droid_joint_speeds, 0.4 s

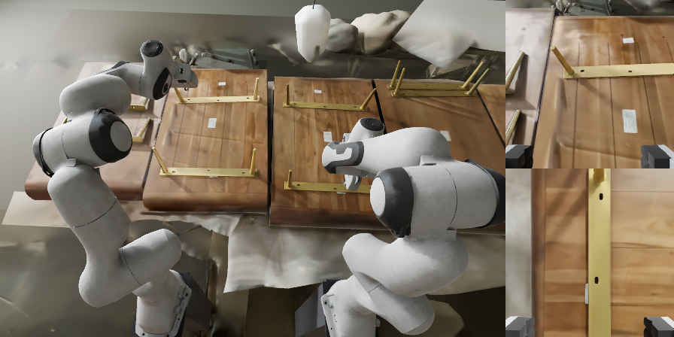R joints -56 -3 58 -151 7 149 -50, 429 -317 158, 1 2 -100, 100 0 1, 74. L joints 36 30 -36 -100 27 145 30, 727 367 272, 38 1 -92, 4 -100 0, 73. Camera -182 4 1112, 54 3 -84, 5 -100 0

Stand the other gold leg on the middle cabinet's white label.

[0.25, -0.49, -0.21, 0.02, 0.47, -0.41, -0.34, 0.05, 0.00, 0.00, 0.00, 0.00, 0.00, 0.00, 0.00, 0.06]
